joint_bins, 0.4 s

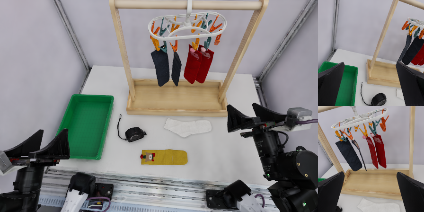R joints 30 25 55 -16 17 8, 197 -244 449, 95 20 24, 25 -94 -21, 87. L joints -12 1 54 -34 -13 -13, 97 319 419, 95 3 32, -7 -95 30, 87. Camera -107 -13 889, 56 4 -83, 6 -100 -1

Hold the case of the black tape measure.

128 128 128 128 128 128 255 135 151 124 131 155 146 255
